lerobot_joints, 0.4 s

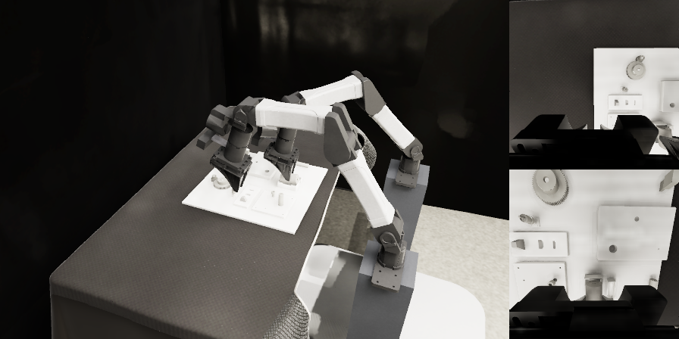R joints 36 135 121 -69 7 35, 367 20 51, 18 -2 -98, 0 -100 2, 29. L joints -1 125 122 -69 1 0, 452 242 126, 31 -1 -95, -1 -100 1, 26. Camera 22 1153 819, 33 -78 -53, -92 -39 0
{"right_j1.pos": 36.0, "right_j2.pos": 134.7, "right_j3.pos": 121.5, "right_j4.pos": -68.9, "right_j5.pos": 6.6, "right_j6.pos": 35.1, "right_grip.pos": 39, "left_j1.pos": -0.5, "left_j2.pos": 125.1, "left_j3.pos": 121.7, "left_j4.pos": -68.9, "left_j5.pos": 0.7, "left_j6.pos": -0.3, "left_grip.pos": 36}

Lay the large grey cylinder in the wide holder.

{"right_j1.pos": 36.3, "right_j2.pos": 131.8, "right_j3.pos": 114.9, "right_j4.pos": -60.6, "right_j5.pos": 8.9, "right_j6.pos": 35.3, "right_grip.pos": 25, "left_j1.pos": -0.5, "left_j2.pos": 125.1, "left_j3.pos": 121.7, "left_j4.pos": -68.9, "left_j5.pos": 0.7, "left_j6.pos": -0.3, "left_grip.pos": 36}
